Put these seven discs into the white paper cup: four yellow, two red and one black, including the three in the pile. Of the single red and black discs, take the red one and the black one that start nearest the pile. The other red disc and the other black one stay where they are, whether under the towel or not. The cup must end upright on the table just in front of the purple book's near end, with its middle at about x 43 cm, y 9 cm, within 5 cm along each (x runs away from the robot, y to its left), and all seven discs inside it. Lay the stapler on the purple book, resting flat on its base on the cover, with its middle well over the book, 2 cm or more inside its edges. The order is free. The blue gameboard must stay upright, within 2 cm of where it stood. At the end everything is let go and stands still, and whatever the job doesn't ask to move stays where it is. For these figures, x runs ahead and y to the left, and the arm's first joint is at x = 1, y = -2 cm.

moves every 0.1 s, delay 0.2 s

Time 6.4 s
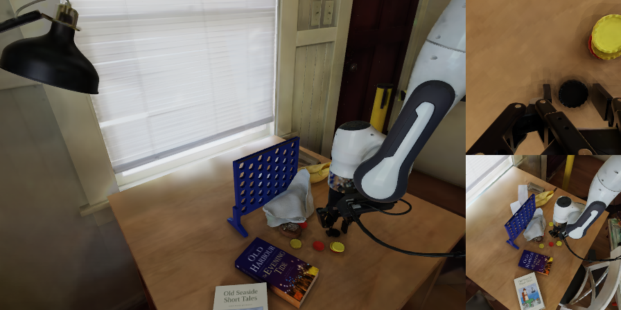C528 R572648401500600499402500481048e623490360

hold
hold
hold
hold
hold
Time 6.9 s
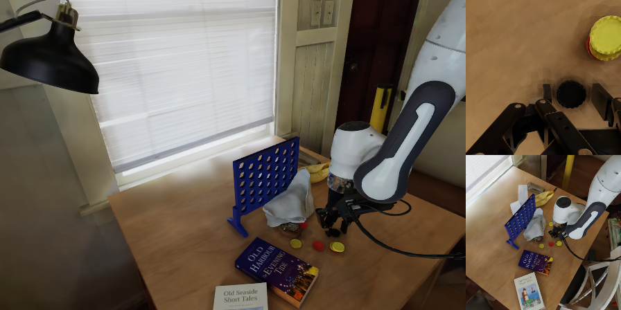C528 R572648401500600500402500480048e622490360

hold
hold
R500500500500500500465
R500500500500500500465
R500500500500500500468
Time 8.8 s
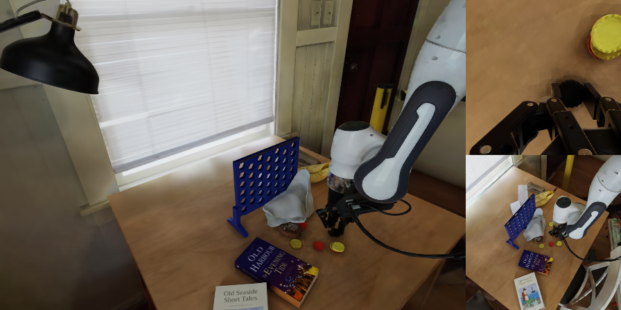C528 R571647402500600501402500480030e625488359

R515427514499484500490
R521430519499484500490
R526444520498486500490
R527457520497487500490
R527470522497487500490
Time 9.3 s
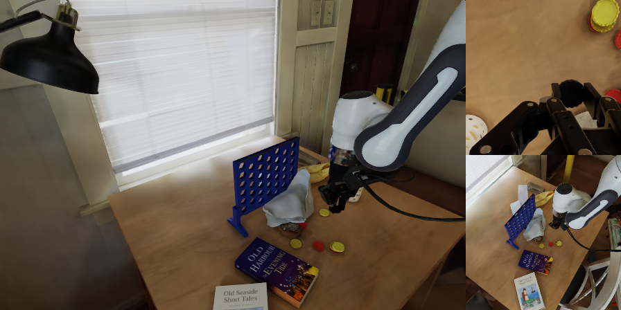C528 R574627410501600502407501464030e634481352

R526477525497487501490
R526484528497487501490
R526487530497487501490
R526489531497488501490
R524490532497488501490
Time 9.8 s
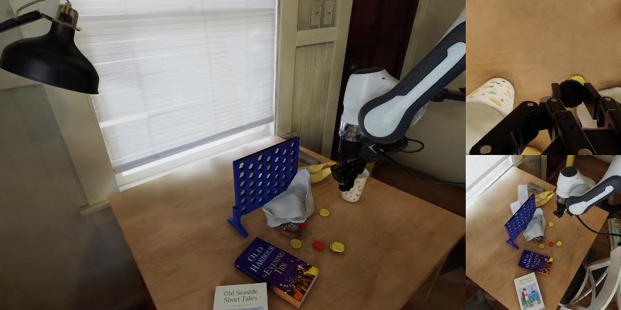C528 R584619422501600503413502451030e641479350

R523492532497487501490
R521495532496488501490
R513497522496491501490
R510499519496492501490
R508499516496492501490
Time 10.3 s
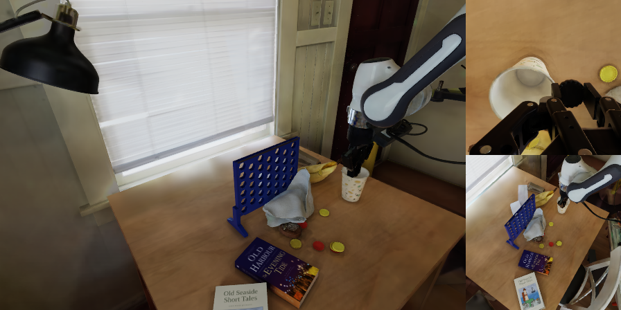C528 R595616435501600503420503440030e643479353

R507498515497492501490
R507498514497493502490
R504498509497495502490
R503499507496496502490
R502499505496496502490
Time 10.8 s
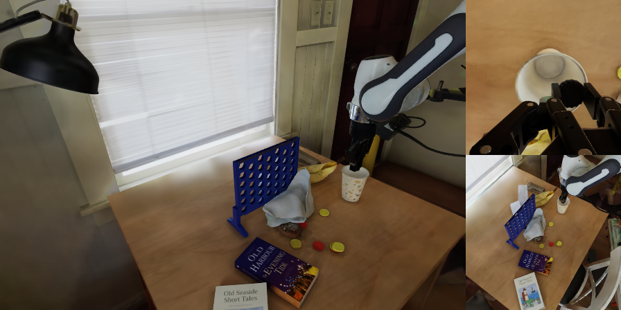C528 R598616442502600503425503434030e643480356

R502498505497496502490
R502498506497496502490
R502498505497496502490
R502498506497496502490
R501498503497497502490
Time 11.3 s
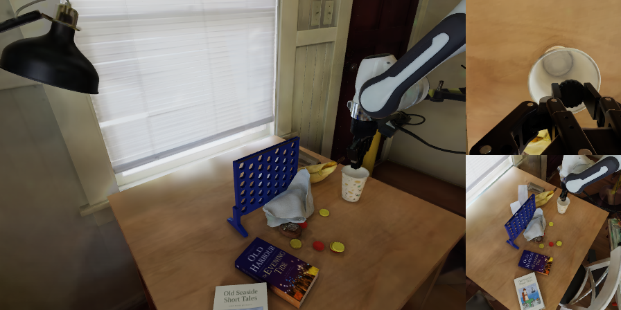C528 R600616445502600503427503432030e643481358

R499499501497497502490
R498499498496498502490
R497499497496498502490
R497499497497498502490
R497499498497498502490
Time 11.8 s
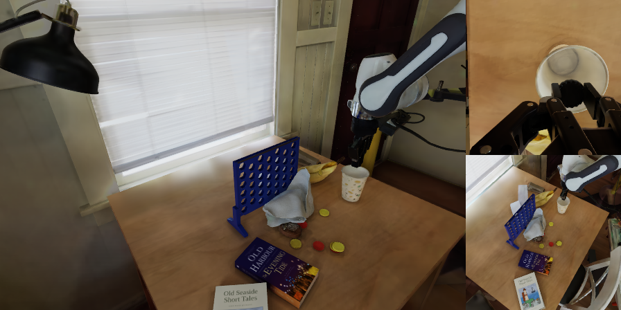C528 R601616446502600502428503431031e643481358

R498499498498499502490
R498499499
hold
hold
hold
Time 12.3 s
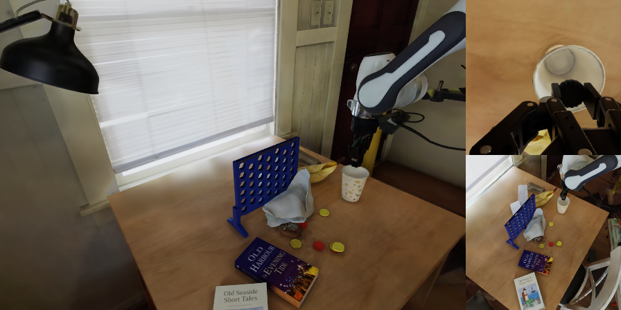C528 R601615446500600500428500430031e643481358

hold
hold
hold
hold
R501508498
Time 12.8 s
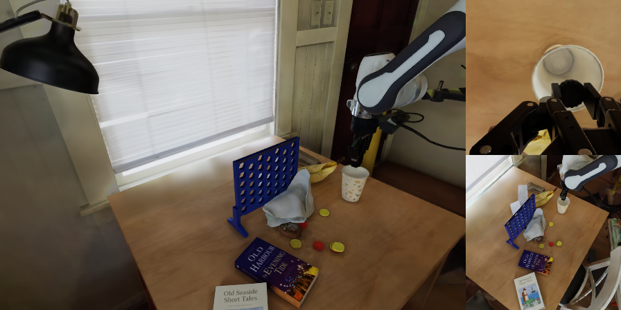C528 R601615446500600500429500430031e643482359

R502517497
R502527497
R501534498
R500535499
R500533500
R500522500
R500512501
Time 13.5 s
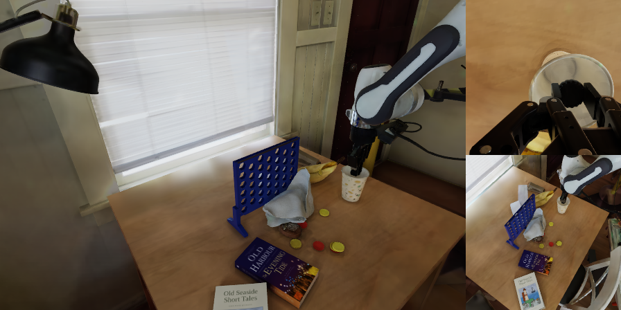C528 R601626445501600498429499430030e641484363

R499503501502500501514
R499499502502500501508
R499485502502499501508
R499471502
R497454499502494500500
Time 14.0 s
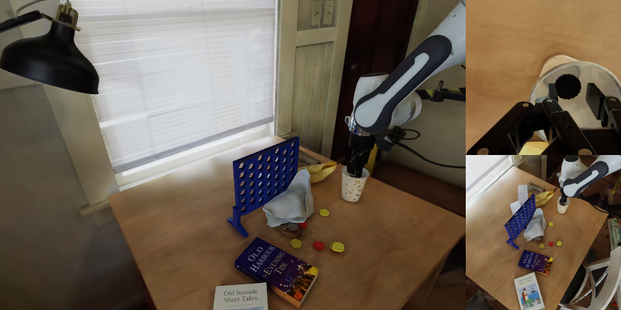C528 R601629445501600498429499430038e640485365

R496440494501491500500
R487448485500489500500
R480463477500489500500
R473484471500489499500
R470501467500489499500
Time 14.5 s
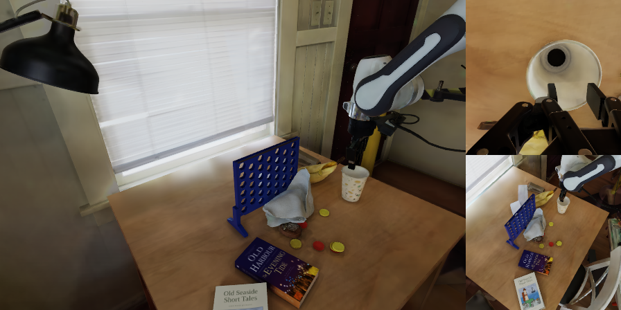C528 R596614445499600500435500424038e642482359

R470512466500489498511
R471516469500489498511
R472521474501489499508
R473525478502489499500
R476531481502489499500
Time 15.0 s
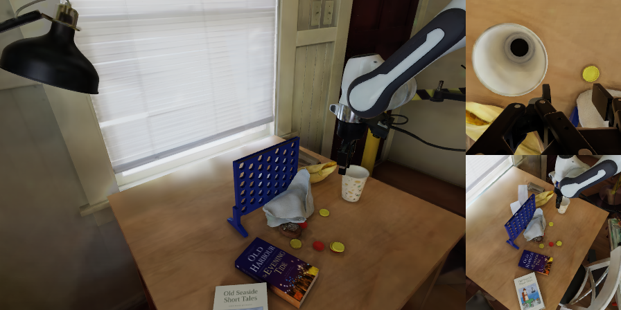C528 R583615433499600498445498416050e640481356

R478536483503489499500
R482540487503489499500
R485541489503489498500
R491532494502491498500
R494529497502492499500
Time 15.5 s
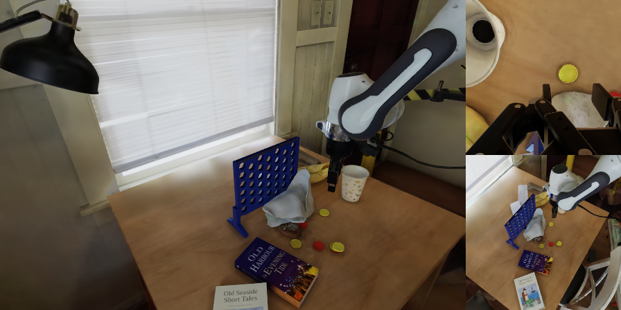C528 R574627426499600498455498411049e634485360

R495525500502493499500
R496523502503493499500
R496521502503493499500
R496515502502495499500
R497513503502495499500
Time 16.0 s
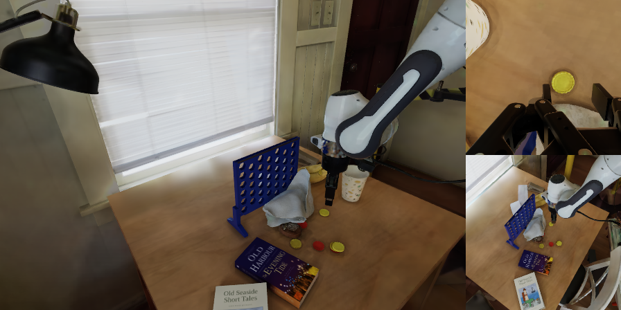C528 R573637424500600498462498408049e631489365

R497511504502496500500
R498511504503495500500
R499511503503495500500
R499512503503495499500
R500512503502496499500
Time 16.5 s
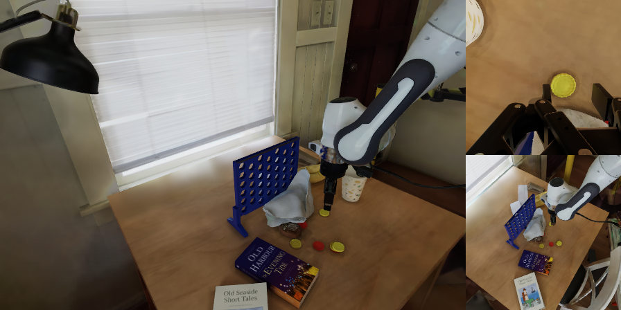C528 R572641424499600498464498407049e629491368

R500509503502496499500
R500506504502497499500
R500503504503497499500
R500502504503498499500
R500502504503498499500
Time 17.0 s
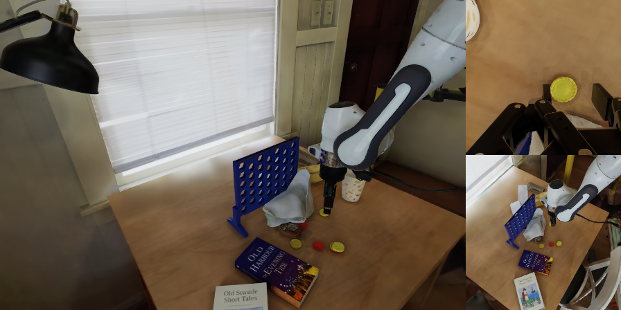C528 R572643424500600497466497406049e628493369

R500502503503498499500
R501502503
hold
hold
hold
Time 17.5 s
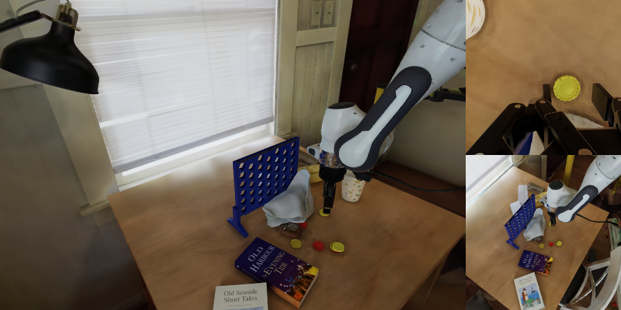C528 R572643425500600500469500405049e627493369

hold
hold
hold
hold
R500503499
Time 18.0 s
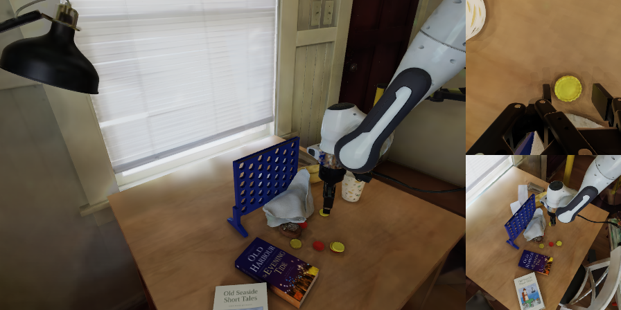C528 R572644425501600500468500405049e627493369

R499506500
R499509500
R498509500
R498510501
R497510502
R497509502
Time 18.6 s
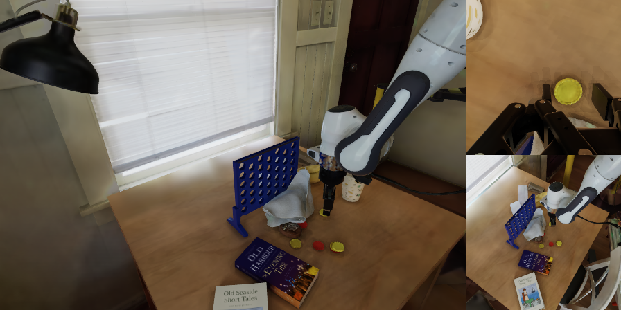C528 R572646424500600500468500405049e626494370

R497507502
R497504502
R498502502
R498501503
R498501502
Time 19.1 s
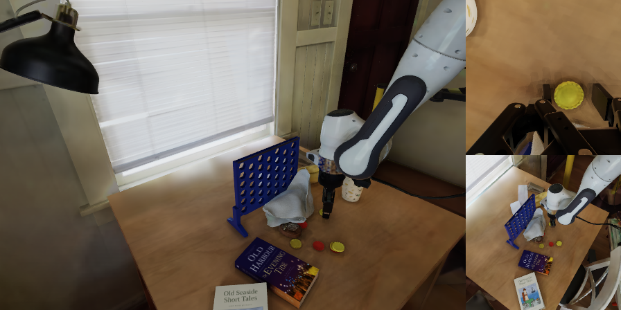C528 R571648424500600500468500405049e625496371

R498501502
R499501501
hold
hold
hold
hold
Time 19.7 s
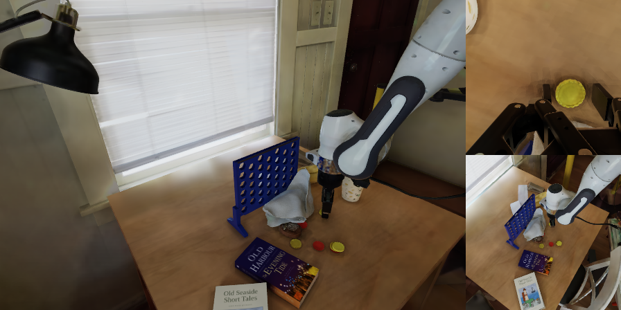C528 R571648425500600500468500405049e625496371

hold
R500499500499500500464
R500499500499500500464
R500499500499500500468
R501500499499500500477
R501500499499500500483
R501500499499500500483
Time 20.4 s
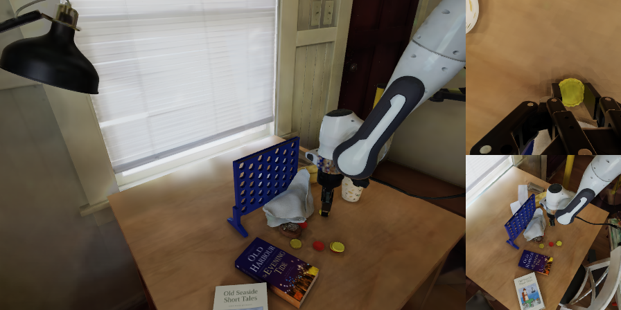C528 R571648425500600500468501405030e625496371

R501500499499500500483
hold
hold
hold
hold
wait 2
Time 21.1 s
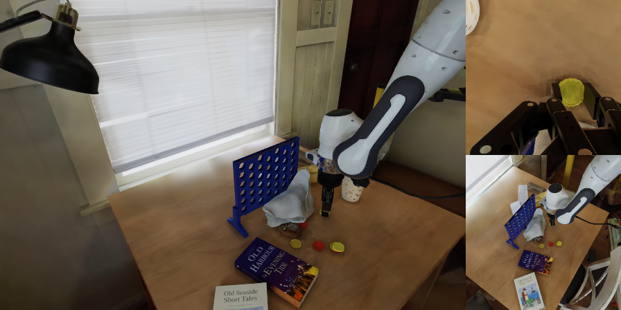C528 R571648425500600500468500405030e625496371

R499486499
R499472499500502500490
R500448499500504500490
R501428500501506500490
R508418503501507501490
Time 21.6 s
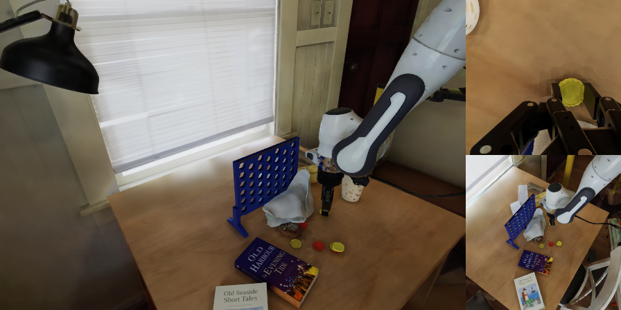C528 R571645425501600499467499406030e627494369

R516417505501508501490
R527433508501508500490
R535450510501507500490
R541470513501506500490
R543483516501505501490
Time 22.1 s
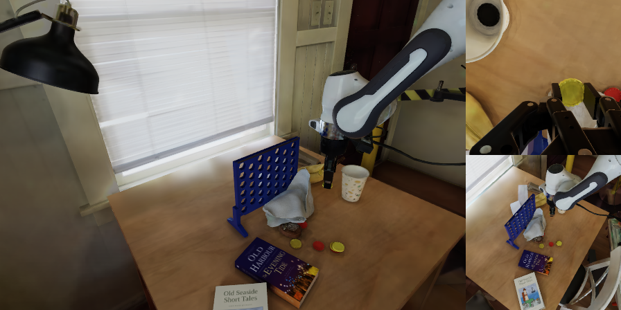C528 R574619430501600499459500409030e635484360

R545492519501505501490
R543495519500505501490
R531496513501504500490
R526495510501503500490
R521495508501503500490
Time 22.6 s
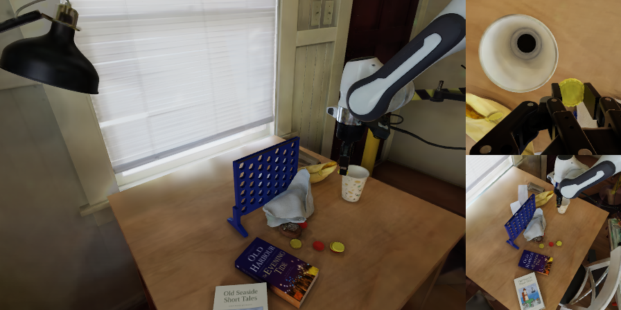C528 R589616439501600499453499412030e641482358

R520495508
R520495508
R515495505501502501490
R512495504
R510495503
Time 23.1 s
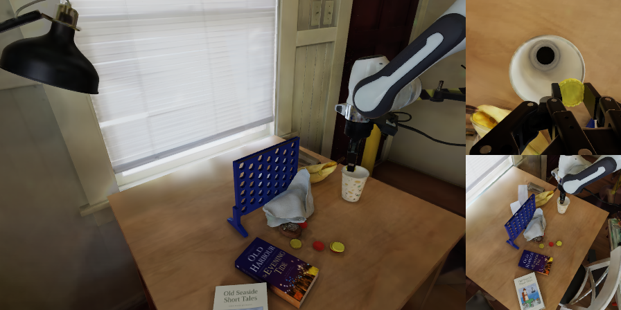C528 R596616442501600499451500413030e642482359

R510495503
R510495504501502501490
R511495505
R511495505
R508495504
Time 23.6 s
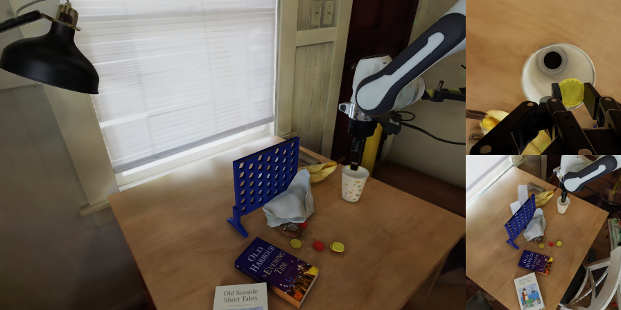C528 R599616444501600499449499414030e643482359

R505495503
R503495501
R502495501
R502495501
R502495501
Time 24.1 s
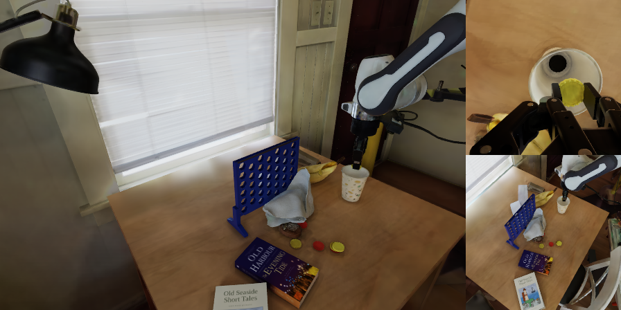C528 R601617445501600499449499414030e644482359

R501495501
R501495500
R500496499
R499498498
R499500497
R500502497
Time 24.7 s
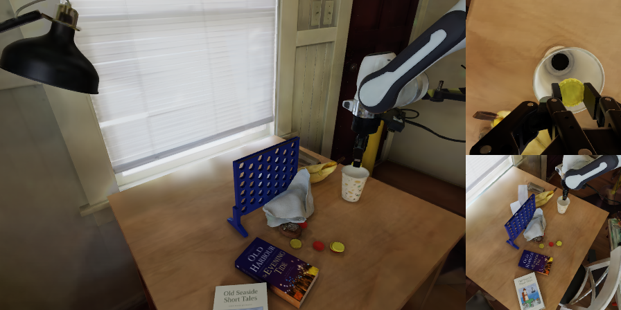C528 R601615446500600500449500414030e644481359

R501502498
hold
hold
hold
hold
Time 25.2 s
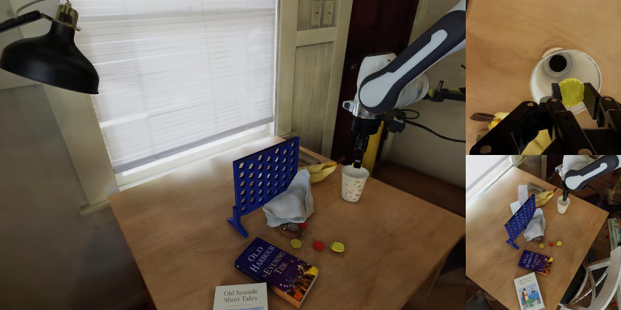C528 R601615445500600499449500414030e644481358

hold
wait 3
R499509500
R499517501
R499527501
R498536502
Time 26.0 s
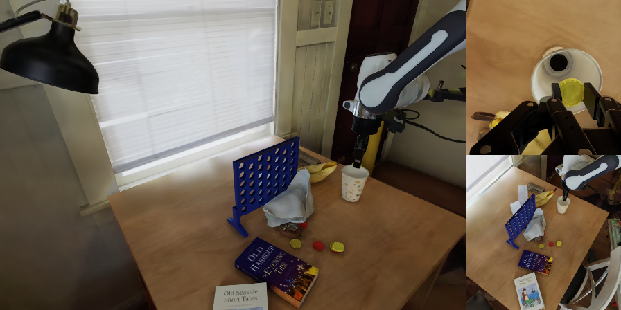C528 R601616445500600500449500414030e644482359

R498539503
R498538504
R498527505
R498517505
R498509506500500499514
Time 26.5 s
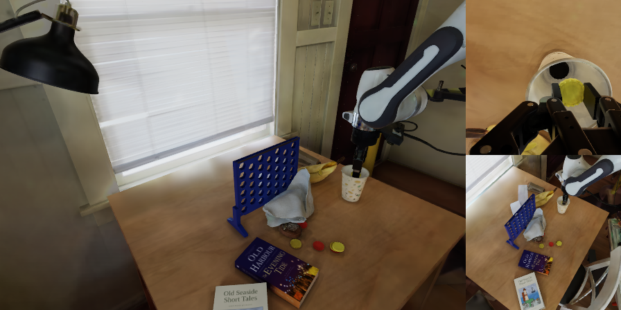C528 R601626444499600500449500414030e642484363

R498505506500500499508
R498493506500500499508
R498482506
R499463506497502501500
R501447503494504502500
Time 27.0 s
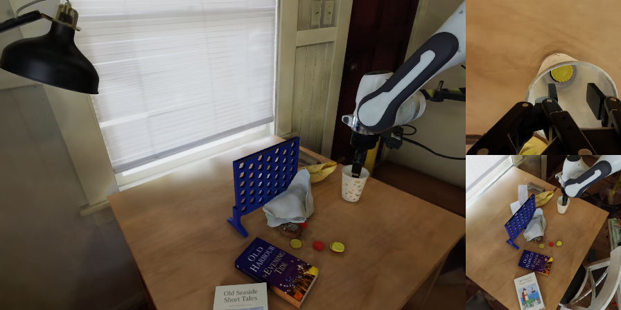C528 R601627445499600501449500414038e642484364

R508448509492505503500
R515455516492504504500
R518477519493503503500
R517496518493502503500
R513508515494502502500
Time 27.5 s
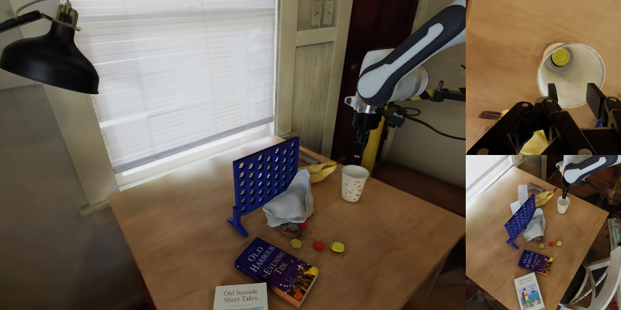C528 R603610449495600496444494418038e645482360

R508513512494501502500
R503512510495500501500
R501511507496500501494
R499511506496500501494
R499511504496500501500
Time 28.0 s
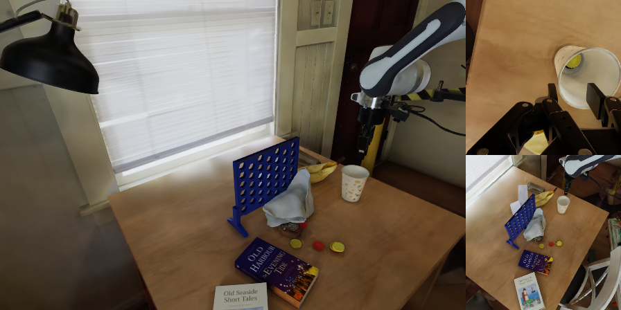C528 R607612453493599492442490419037e646483363

R500512504496500501500
R501513505496500501500
R501511505496500501500
R500508505497500501500
R499505504
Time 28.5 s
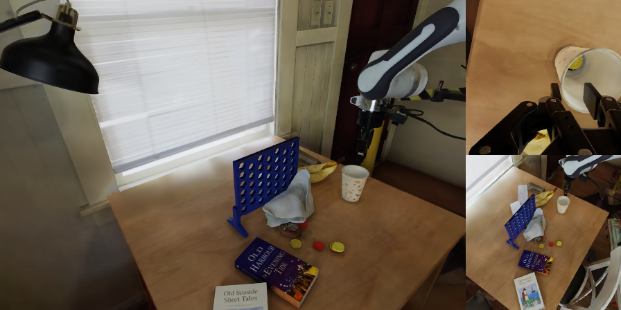C528 R607615453492599490441488420032e645484365

R499503504
R499502504
R499503503
R499503502
R499503501
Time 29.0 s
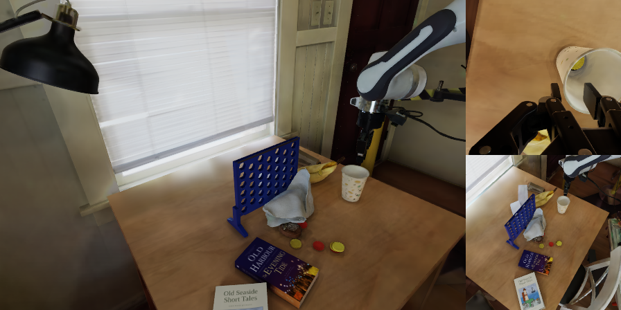C528 R607616454492599490441487420032e645485366

R499502501
hold
hold
R499498499
R500498499
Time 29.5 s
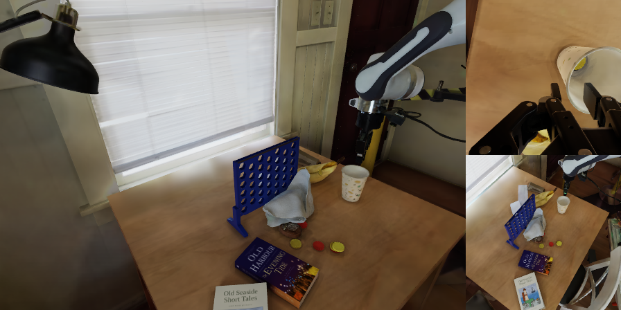C528 R607617454492599488442485420032e645486368

hold
R501499499
R501499499
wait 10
R500505497
R500511496
R499520495
R497528496
R496531499
R495532501
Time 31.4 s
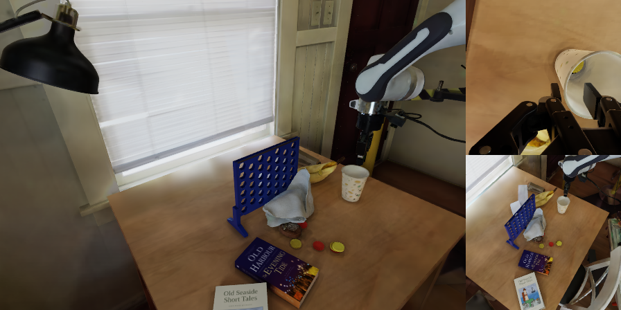C528 R608619452492599487442485420032e645486368

R496524503
R496517505
R496510506502500501468
R496507506502500501468
R496506506502500501471
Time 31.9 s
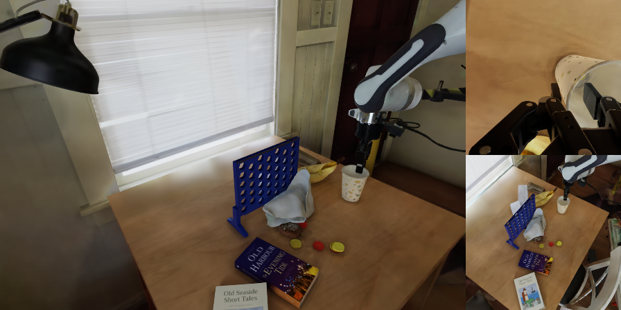C528 R607626451492599487441485420029e644488371

R496507505502500500480
R496493503501499500489
R496479500501499500494
R490473488501499500494
R486468476500499500494
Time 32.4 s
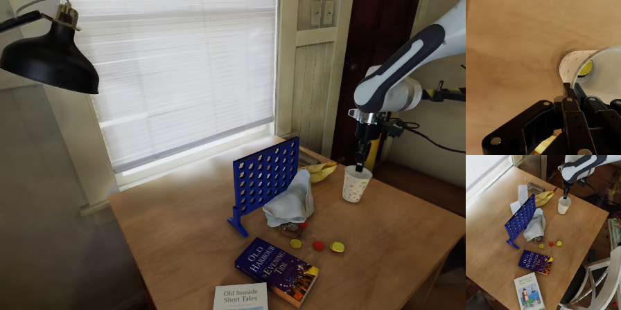C528 R607625452492599488441485420006e644488370

R483474461
R482481450
R483488445
R483491445
R484493448
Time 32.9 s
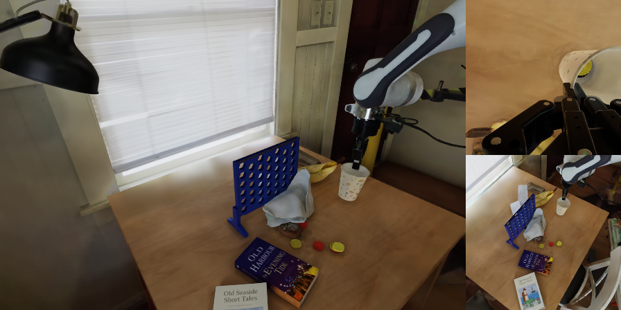C528 R599619442491599487444485419006e644484363

R484493450
R484493450
R484492451
R484492451
R483492451
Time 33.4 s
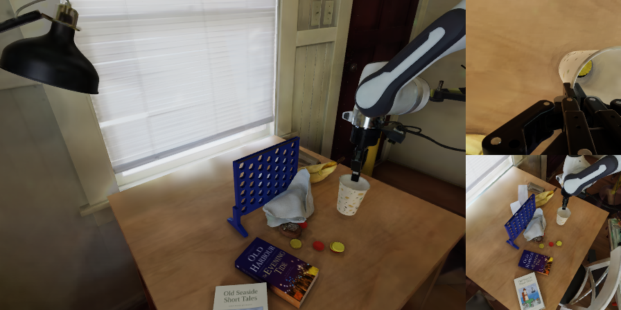C528 R591619425491599486444484419006e643480354

R483492451
R484493452502502499495
R484493452
R484493453
R484493453
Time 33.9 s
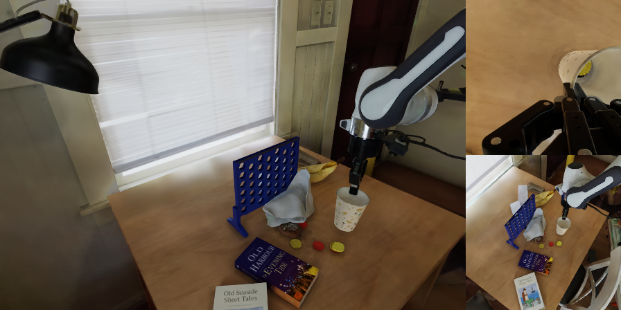C528 R583619408492599487444484419006e643477346

R483493453501501500495
R483493454
R483493454
R483493455
R483494455
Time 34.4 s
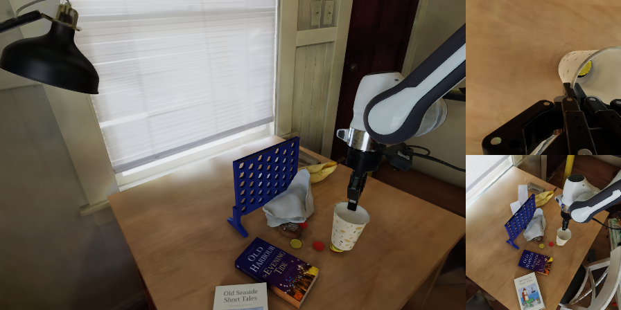C528 R575619391492599486445484418006e644475339

R483494455
R483494455
R483494455
R483494455
R483495455
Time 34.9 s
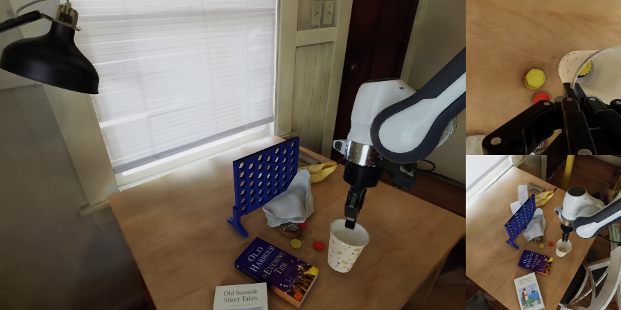C528 R567618374492599486445484418006e643475334

R484495458
R489495469
R492501476
R494506482
R495509483
